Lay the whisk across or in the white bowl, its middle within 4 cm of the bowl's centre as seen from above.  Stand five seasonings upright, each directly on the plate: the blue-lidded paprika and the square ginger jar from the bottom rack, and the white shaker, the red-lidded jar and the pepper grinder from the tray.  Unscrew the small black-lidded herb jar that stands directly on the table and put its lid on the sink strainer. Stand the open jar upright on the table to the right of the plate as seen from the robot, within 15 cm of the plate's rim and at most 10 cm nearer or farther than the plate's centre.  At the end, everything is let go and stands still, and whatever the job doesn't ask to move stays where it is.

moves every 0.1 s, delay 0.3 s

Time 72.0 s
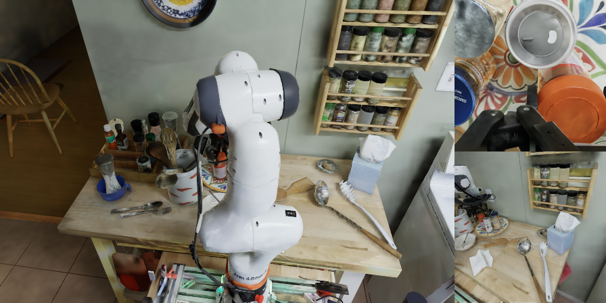C540 R495717497503600503441504419056e511585399

R499501502501501500515
R499500501501500500515
R500499501500501500508
R500485500
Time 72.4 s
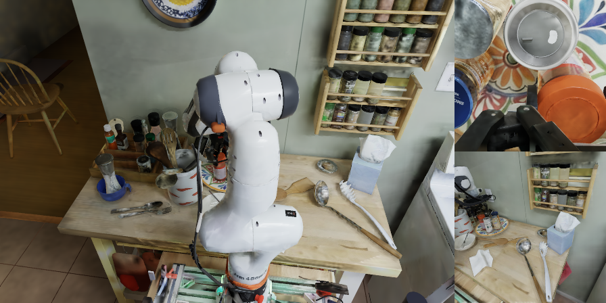C540 R494718498503600503441504419059e511586400

R500472499
R495451502501502501500
R491434504502503501500
R477428513504507503500
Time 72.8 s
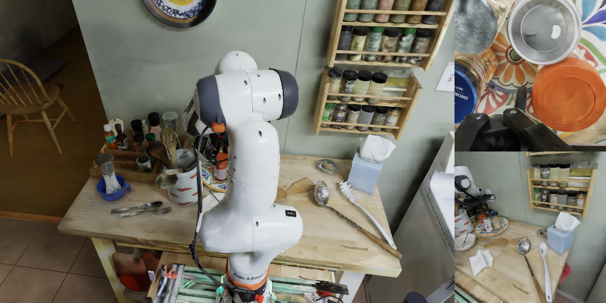C540 R494717499502600504441504419071e511585399

R465429521506510504500
R452442530508515506505
R444455537508517508505
R439467541508519509508
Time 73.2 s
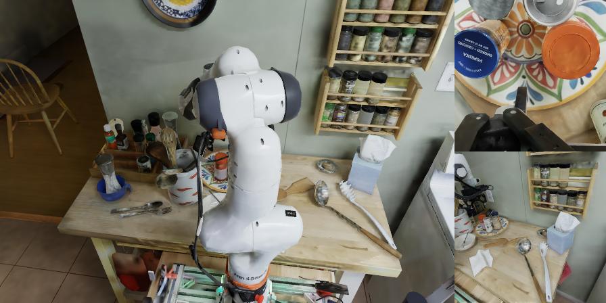C540 R491703503500600507439505421071e511584394

R437475546509520510500
R434482551509521512500
R432486553510521512500
R434493552509520512500
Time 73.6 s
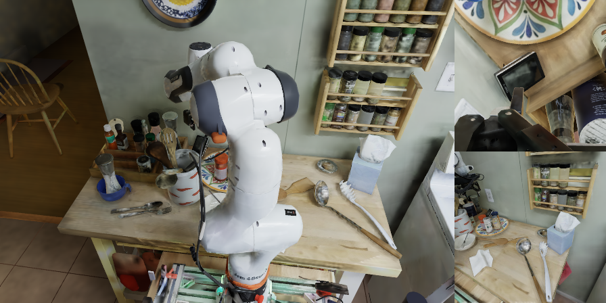C540 R473684515494598519426508433078e509584393

R437498550509519511500
R454511542506514507500
R469521534504510504500
R485520523502506501500
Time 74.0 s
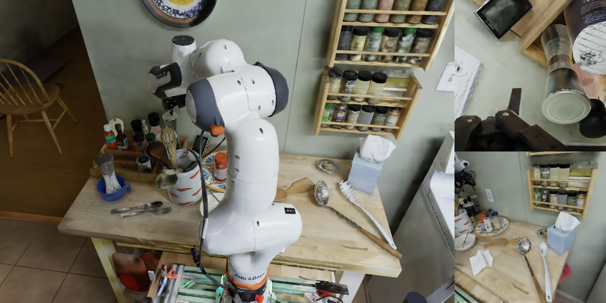C540 R452678528485594531413503450079e506587402

R495514515501504500500
R500506509
R502501505
R503500503
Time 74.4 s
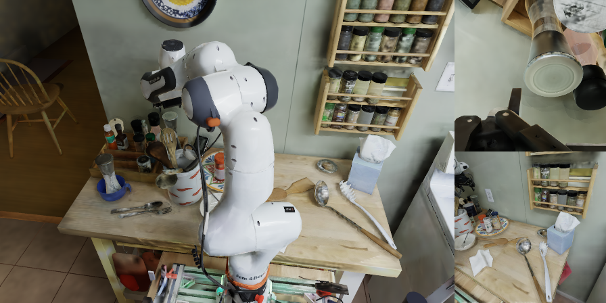C540 R442682537482592536409498458079e503591411

R503501502
R503502501
R502503501
R501502500
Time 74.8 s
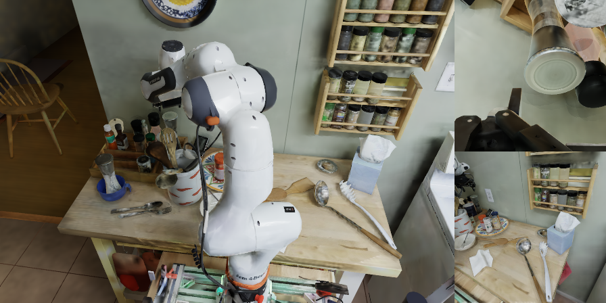C540 R441682538482591536409498460079e503592412

R501502500
hold
hold
hold
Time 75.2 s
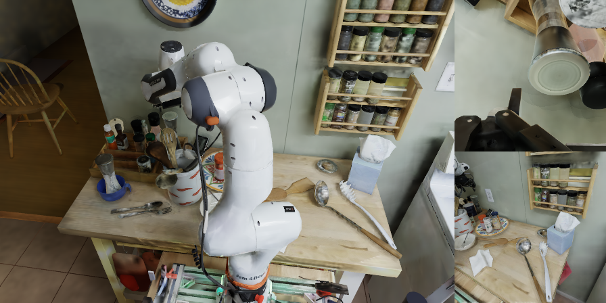C540 R442683538484591537408500460079e503592412

hold
R498513504
R496526509
R494538514
R493544517
R492541518
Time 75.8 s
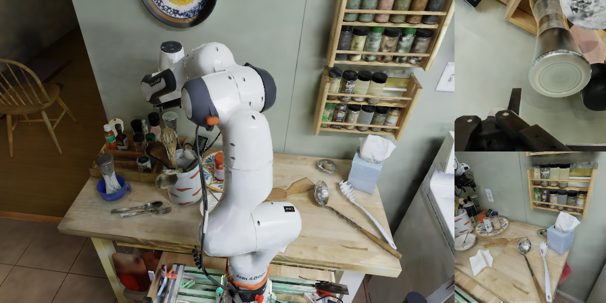C540 R442683539484592537408500460079e502592413

R492535518
R494521514
R496509510
R498500506501500500460
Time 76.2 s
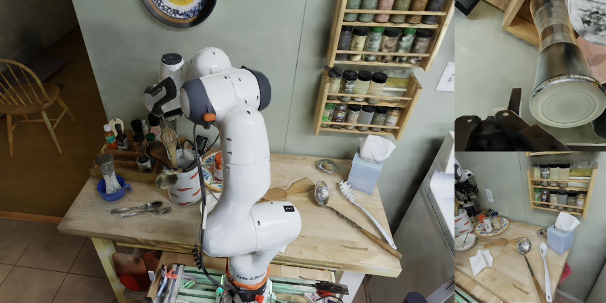C540 R441696542484592536408500460079e500596420

R499496504501500500460
R500496501501500500460
R500499500500500500460
R500498500500500500460
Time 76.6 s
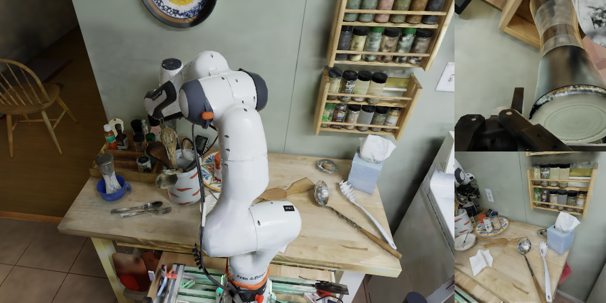C540 R440701545484592537408500460071e499599424

R501498500500500500460
R501498500
R501498500
R500498500
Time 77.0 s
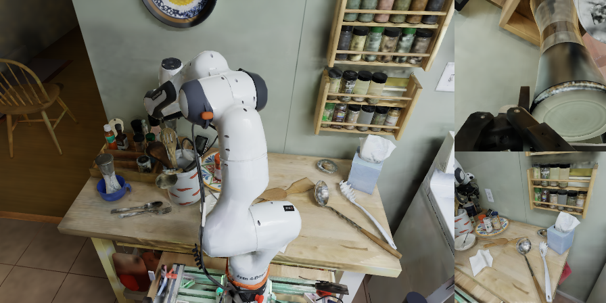C540 R440700545484592537408500460067e499599424

R500498499
R500498499
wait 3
R501485499
R501472498
R503457497
R504446495
R515444492
R525447490
R542460484499501501490
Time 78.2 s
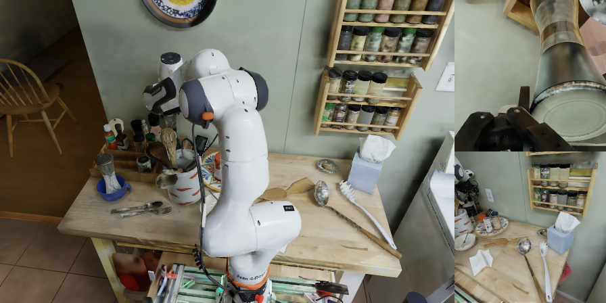C540 R440693546485591538408501460067e500598422

R554472478499502500490
R567488462499505499490
R575499448499507499490
R580503438499508500490
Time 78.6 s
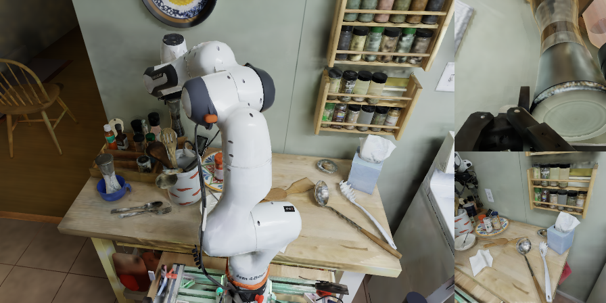C540 R445679546486591539407502462067e502594416

R581502434499507501490
R577504435499506502490
R572505438500504503490
R552518451501502503490
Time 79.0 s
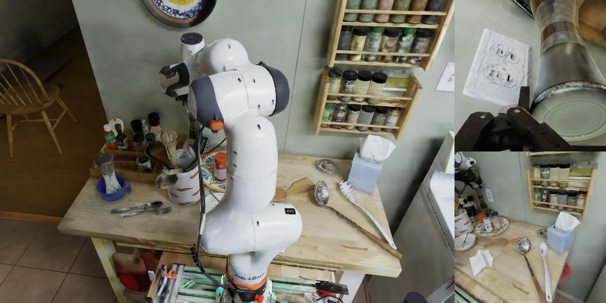C540 R468676537491592539404503471067e508587402

R533529464
R517542476
R508550485
R505548491
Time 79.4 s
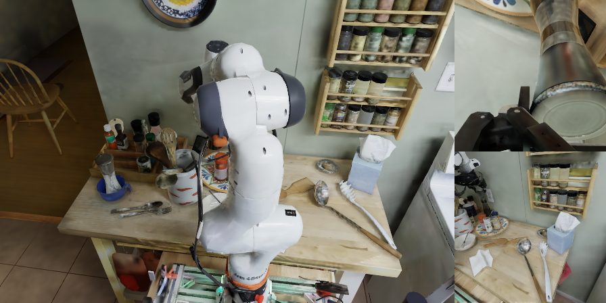C540 R487677524492592538403501477067e512583388

R505544495
R504534499
R503526500
R503515501
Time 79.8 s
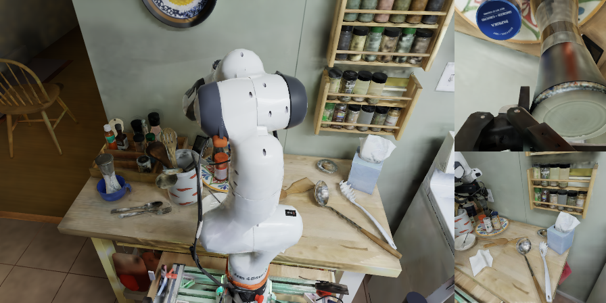C540 R492691517492592538402500478067e513583388

R502508501
R502503501
R502501501
R502501501
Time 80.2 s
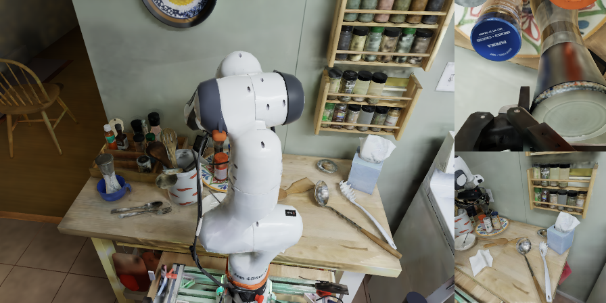C540 R492699517491592538403500478067e512583392

R502501501
R502501500
R502502500
R502501500
